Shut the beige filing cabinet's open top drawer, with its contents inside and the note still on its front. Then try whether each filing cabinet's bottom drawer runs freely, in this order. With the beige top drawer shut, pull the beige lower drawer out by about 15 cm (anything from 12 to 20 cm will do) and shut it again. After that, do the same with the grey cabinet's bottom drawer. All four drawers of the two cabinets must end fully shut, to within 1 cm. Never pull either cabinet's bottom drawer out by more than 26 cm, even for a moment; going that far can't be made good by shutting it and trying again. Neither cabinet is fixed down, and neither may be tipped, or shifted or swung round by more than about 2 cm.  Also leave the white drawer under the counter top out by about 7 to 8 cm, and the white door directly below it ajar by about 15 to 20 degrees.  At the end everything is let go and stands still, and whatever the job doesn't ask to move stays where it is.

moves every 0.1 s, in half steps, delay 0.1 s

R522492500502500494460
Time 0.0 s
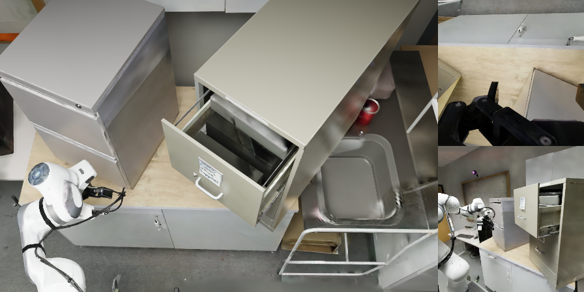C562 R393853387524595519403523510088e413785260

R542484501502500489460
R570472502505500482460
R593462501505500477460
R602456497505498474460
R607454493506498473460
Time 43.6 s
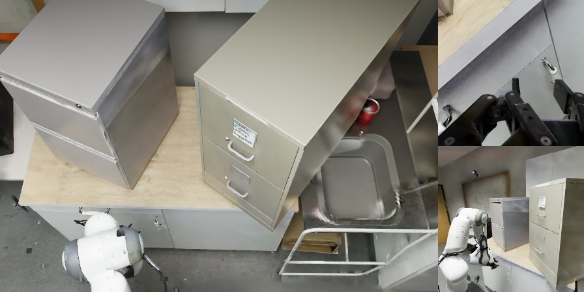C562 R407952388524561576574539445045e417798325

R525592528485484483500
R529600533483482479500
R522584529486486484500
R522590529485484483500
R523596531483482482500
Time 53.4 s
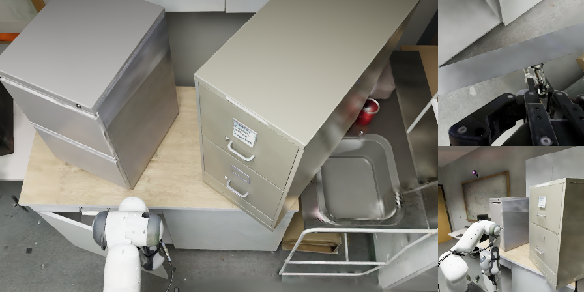C562 R413996365516596522580501440012e426826349

hold
hold
R499500497500502500533
R499500497500500500533
R497486491500500500532
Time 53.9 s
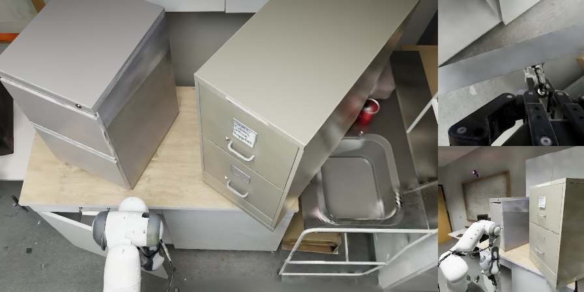C562 R413996365516596522580501440018e426825349

R499474487501500498523
R500446478503502499514
R499420476506504499505
R504380483518514505500
R509350494530524510500
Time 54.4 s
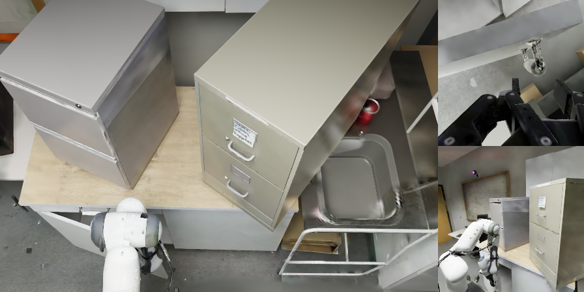C562 R409990359513597521579502439045e426819344

R507338512539530513500
R508334524545534515500
R488356547548534514500
R468376565551534514500
R451406576547530512500
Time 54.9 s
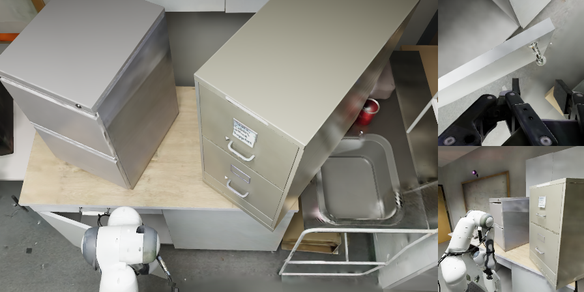C562 R405966363508592538564524427045e426801329

R442430579543528511500
R442446579537526512500
R459464559526520507500
R454468560526520507500
R446468568530522510500
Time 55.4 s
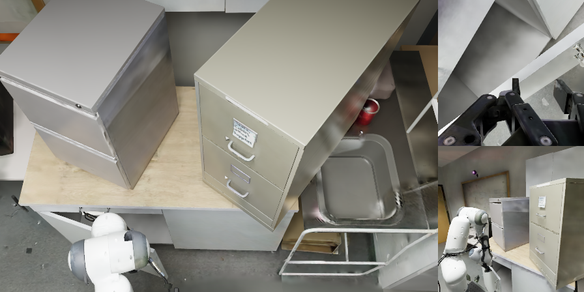C562 R395958372507585552553541425045e421796322

R432466575533524512500
R419470574533524515500
R411476571533526515500
R410484565532526513500
R406494561531526515500
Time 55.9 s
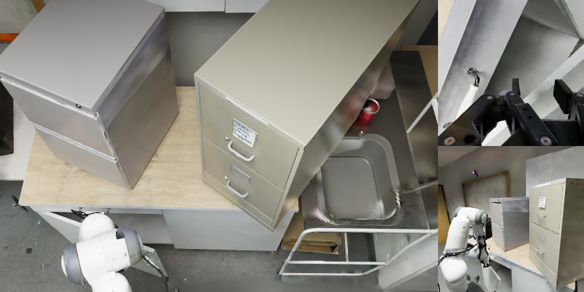C562 R383952382509576564539556427045e416796322

R405500555531526515500
R404506552530526517500
R404510549528526516500
R403512547528526516500
R403514547529526514500
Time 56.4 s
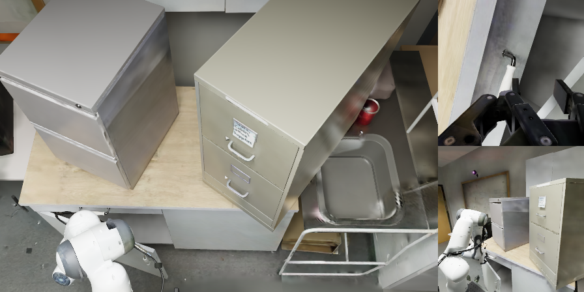C562 R366950389512565575524571434045e409802329

R422524561532530516500
R442536575534532517500
R466540571529528514500
R490546570521522509493
R505542565517516506493
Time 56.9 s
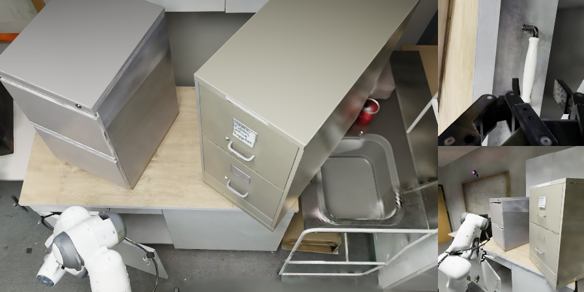C562 R353953397518554583507583445044e401813338

R509532563516512505500
R508524558514508504500
R504518548514506504500
R502514542513504501500
R502512537513504501500
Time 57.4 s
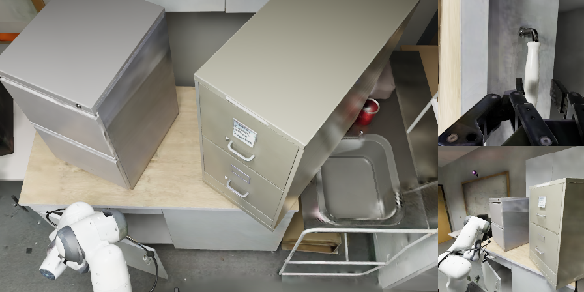C562 R355959405522551583501585447038e400821344

R500510536513504501500
R500510536513502501500
R500510536513502501500
R502508530513502499500
R501506524513502499500
